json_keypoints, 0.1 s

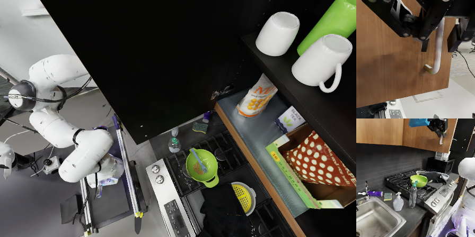R 264 0 733, -24 -76 -60, -96 30 0, 34. Camera 293 -342 1357, 17 42 -89, 93 -37 0
{"arm": {"points": [292.3, 91.3, 805.0, 289.5, -8.3, 733.0, 238.2, 7.6, 733.0]}}

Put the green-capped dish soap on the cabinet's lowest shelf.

{"arm": {"points": [292.7, 93.5, 806.7, 289.8, -6.3, 734.9, 238.0, 10.0, 734.8]}}
